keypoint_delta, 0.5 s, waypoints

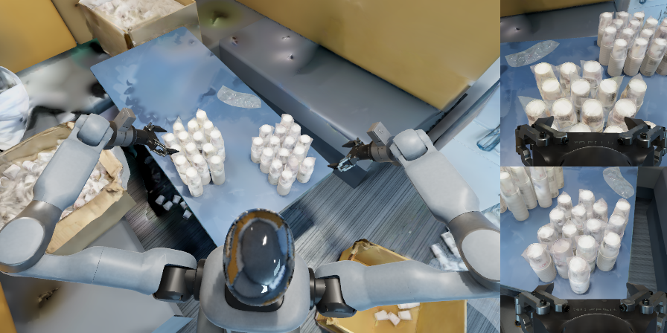R 318 930 537, -46 81 36, 61 0 79, 103. L -276 927 596, 57 74 36, 53 0 -85, 102. Camera 1170, 1 88 47, 100 -1 0

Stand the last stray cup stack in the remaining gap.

R520486463497500495501500503 L457489439503500497498500505
